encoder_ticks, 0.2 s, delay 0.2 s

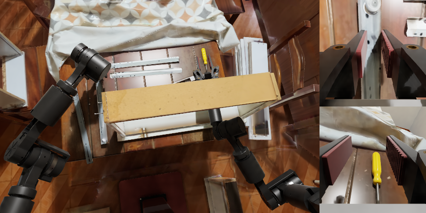R joints -89 96 91 -110 -39 43 32, 672 -280 83, 96 -11 -26, -3 -96 26, 44. L joints 14 88 -58 -37 -39 89 -43, 659 194 31, 17 0 -98, 0 -100 0, 17. Camera 259 60 994, 23 -12 -97, -15 -99 8
1036,3144,3080,796,1609,2538,2417,44,2202,3047,1389,1626,1604,3062,1553,17

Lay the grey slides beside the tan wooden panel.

1036,3144,3080,796,1609,2538,2417,46,2207,3054,1391,1645,1607,3046,1556,32
